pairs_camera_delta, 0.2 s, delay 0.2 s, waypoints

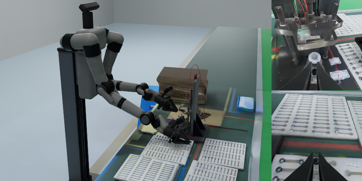R 271 268 1664, 87 48 -11, -29 32 -90, 8. L 231 113 1846, 77 52 -38, -57 28 -77, 8. Base. Camera 868, 0 -94 -34

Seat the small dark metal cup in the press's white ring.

R: position x=+0 y=+1 z=+1 rotation rx=+0.1 ry=+0.1 rz=+0.3 grip=-8 | L: position x=+2 y=-2 z=-1 rotation rx=+0.0 ry=+0.0 rz=+0.0 grip=-8 | base forward=+0 left=+0 turn_left=+0.0
